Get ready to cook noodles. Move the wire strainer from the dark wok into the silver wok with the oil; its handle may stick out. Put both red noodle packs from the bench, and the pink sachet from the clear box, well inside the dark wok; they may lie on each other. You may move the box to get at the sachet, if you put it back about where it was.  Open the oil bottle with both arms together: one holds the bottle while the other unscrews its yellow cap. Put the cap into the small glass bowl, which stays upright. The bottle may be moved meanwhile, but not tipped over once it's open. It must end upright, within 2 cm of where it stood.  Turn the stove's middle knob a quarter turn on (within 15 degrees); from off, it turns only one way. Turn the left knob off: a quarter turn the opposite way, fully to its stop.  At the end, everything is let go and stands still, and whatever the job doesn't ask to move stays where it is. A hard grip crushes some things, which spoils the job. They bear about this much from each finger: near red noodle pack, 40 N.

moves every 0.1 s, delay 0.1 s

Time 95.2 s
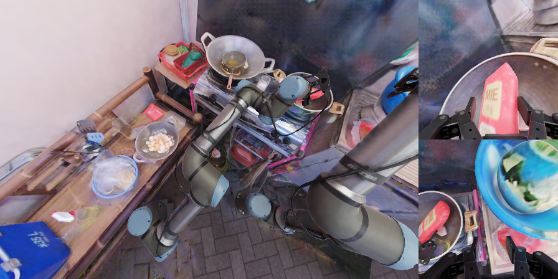C567 R669583324523594525573500432048 L633622369574551545526540412070

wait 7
L489479494
L468440481
L458423473
L470445480
L490482492
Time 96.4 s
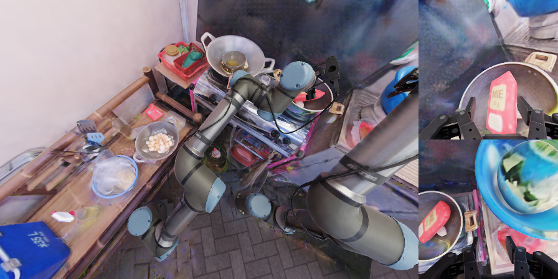C567 R669583324523594525573500432048 L623604364573551545526540412070

hold
hold
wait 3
L490499509500497500500
L463500535498490500500
L421502571494478500500
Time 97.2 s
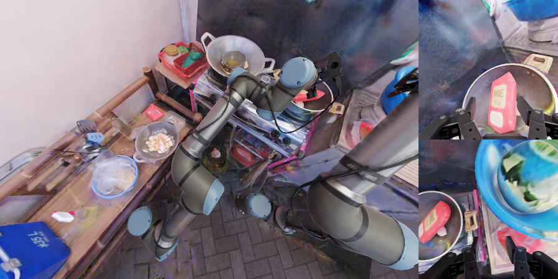C567 R669583324523594525573500432048 L620602364573551546528540413070

L375504599491467499500
L407503569494475499500
L384505570494471499500
L354507571493465498500
L367508563493468498500
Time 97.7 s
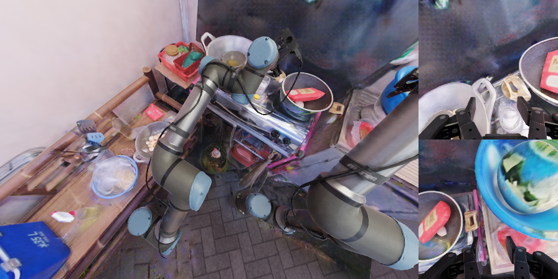C567 R669583324523594525573500432048 L574604397549556567562531428070

L360507546495467497500
L345511535495464497500
L360510530496469497500
L374509514497472497500
L382511503498473497500
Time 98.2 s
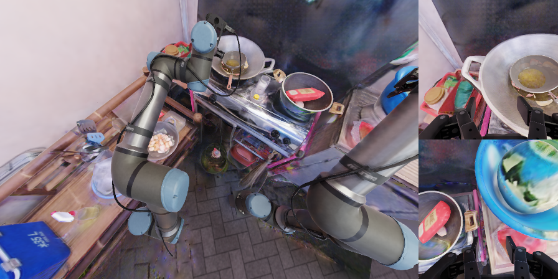C567 R669583324523594525573500432048 L509609417513561578591523466070

L394510502498475498500
L424506496499482499500
L453505496499489499500
L460505496499491499500
L490500499
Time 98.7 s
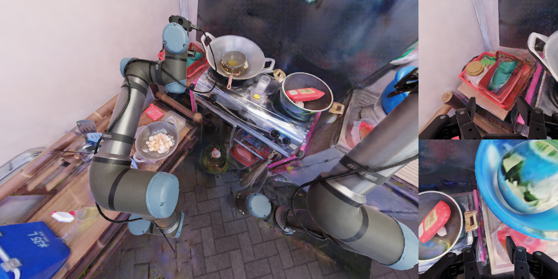C567 R669583324523594525573500432048 L471613416491563577598520495070

hold
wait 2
L484526512498495500500
L443594537493484502500
L446590534493485502500
L408649539489477504500
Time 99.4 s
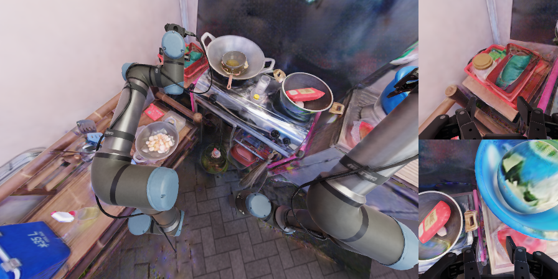C567 R669583324523594525573500432048 L459629423482566573598521505070

L441593520493485502500
L388675516488473504500
L435599502493484503500
L391670485488473505500
L442588486494485503500
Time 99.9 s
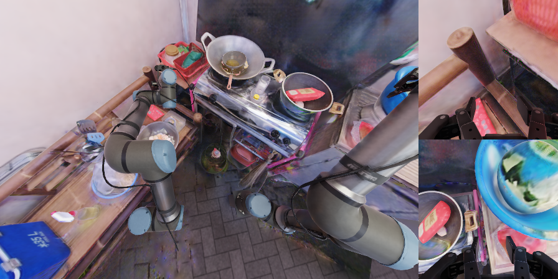C567 R669583324523594525573500432048 L423686430458573553590529532070

L414634467490479504500
L444584471494486504500
L453573474494488503500
L488519492499497501500
L500502499
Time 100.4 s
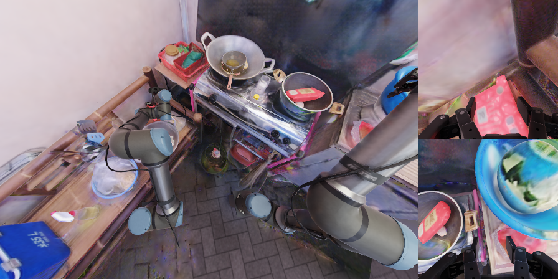C567 R669583324523594525573500432048 L396727419443575534579538548070

hold
hold
hold
L499506500500500500505
L499512500500500500505
L499513500500500500505
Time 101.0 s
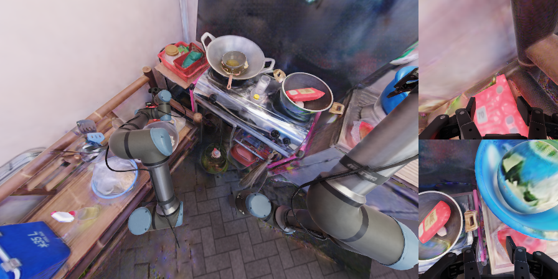C567 R669583324523594525573500432048 L396728419444575534579537548072

L499515499499500500506
L499516500500500500506
L499516500500500500506
L499515500500500500506
L499516499499500500505
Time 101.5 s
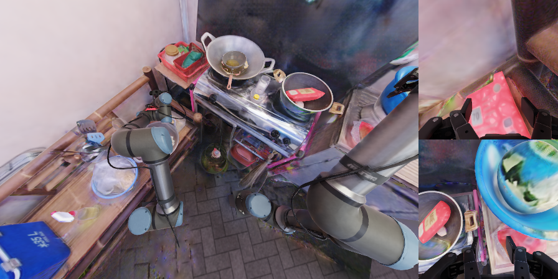C567 R669583324523594525573500432048 L396734419443575535579537548081

L499515499499500500505
L495511497499499501500
L490507495499498502500
L486505492498497503500
L485503491497497503500
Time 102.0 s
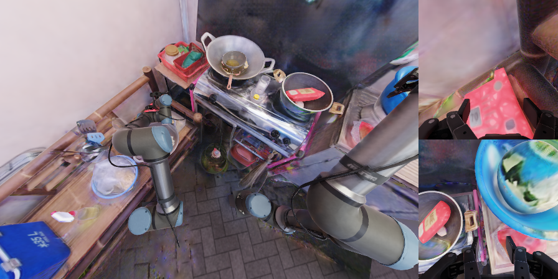C567 R669583324523594525573500432048 L393738418442574533578539549086

L490502494498498502500
L490502494498498502500
L489501493498498502500
L490501493498498502500
L490501493498498502500
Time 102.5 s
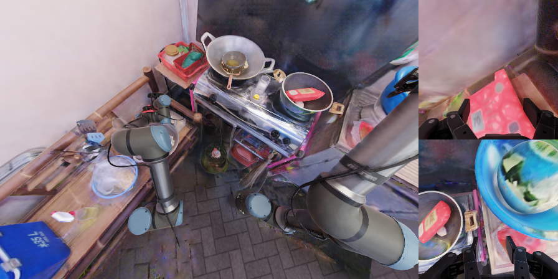C567 R669583324523594525573500432048 L388738415438573528575543550086

L489499494498498503500
L490500494
L490500494499499502500
L489501493498498502500
L490500494
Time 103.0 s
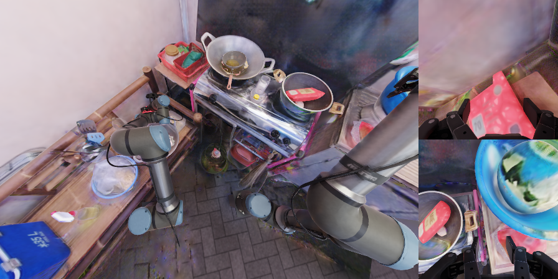C567 R669583324523594525573500432048 L384738413435572525572547551086

L490499495498498502500
L489499494499498502500
L490500495
L490500494498498502500
L489500494498498503500
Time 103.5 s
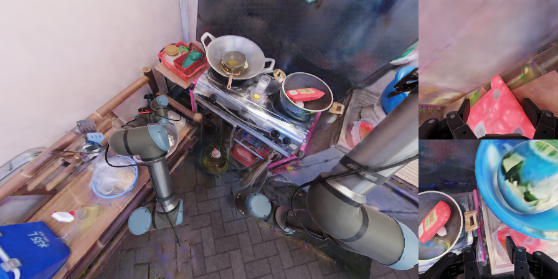C567 R669583324523594525573500432048 L379737410432570521569550552086

L490500494498498502500
L490500494499498502500
L489501493498498502500
L490500494498498502500
L490500494498498502500
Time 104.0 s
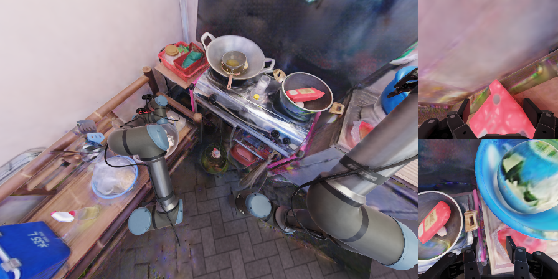C567 R669583324523594525573500432048 L375737407429568517565554553086

L489501494498498502500
L490500495499498502500
L491502494498499502500
L491501494498498502500
L491502494498498502500
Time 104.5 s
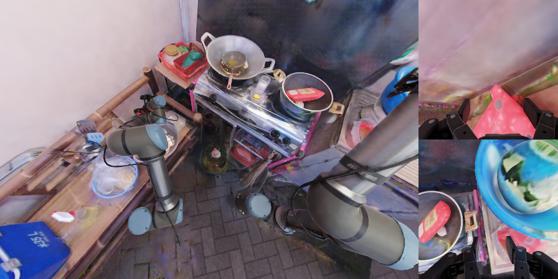C567 R669583324523594525573500432048 L371736405427566514562557553086

L498497498
L505492502
L509488504
L510485506
L510486505
